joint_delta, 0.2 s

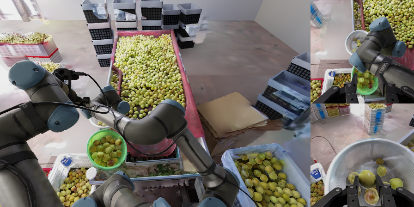R joints -38 -144 -52 -210 -94 178, 613 335 210, 40 60 -69, 82 -57 -1, 37. L joints -46 -54 -110 -86 72 40, 372 308 577, 48 -1 -88, 0 -100 1, 45. Camera -81 -9 1083, 68 -2 -73, 0 -100 2

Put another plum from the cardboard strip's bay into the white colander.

R504399631468503503499 L500500500500500500499
